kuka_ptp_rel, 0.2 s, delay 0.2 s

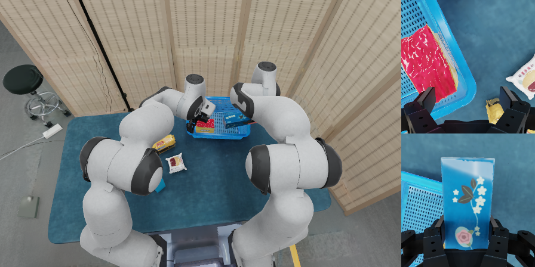R joints 15 6 -21 -122 3 128 27, 555 -304 229, 1 0 -100, -98 -17 -1, 46. L joints -23 18 -5 -111 2 128 47, 542 -28 188, -1 1 -100, -86 51 2, 76. Camera -94 -15 1181, 51 -3 -86, -7 -100 0

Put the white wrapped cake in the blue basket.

R: PTP_REL {A1 0.93, A2 3.08, A3 0.89, A4 4.18, A5 0.91, A6 -0.86, A7 4.61}
R: GRIP(45.6)
L: PTP_REL {A1 1.08, A2 -3.31, A3 -0.09, A4 -5.48, A5 -0.39, A6 2.11, A7 8.74}
L: GRIP(85.0)
